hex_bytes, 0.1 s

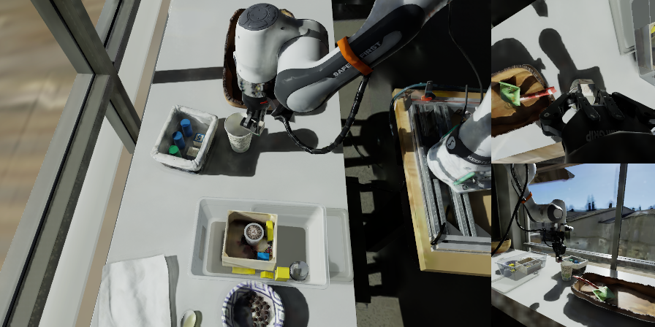R 30 742 499, 2 100 1, -47 2 -88, 31. Camera 904, 0 89 46, 100 0 0

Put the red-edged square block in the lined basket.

79681A7F07FB7F77E4FF3
